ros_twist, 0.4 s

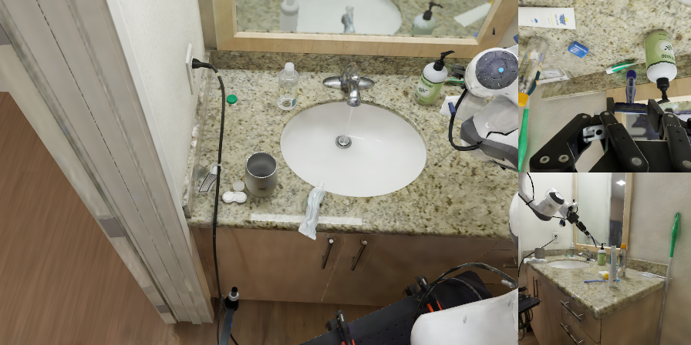R 516 -369 252, 44 -54 -72, 77 64 -2, 39. Camera -12 416 1073, 50 -20 -84, -37 -93 0

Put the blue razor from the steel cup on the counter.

twist: {linear: {x: -0.010, y: -0.078, z: -0.175}, angular: {x: 0.00, y: 0.00, z: 0.01}}
gripper: {position: 0.000}
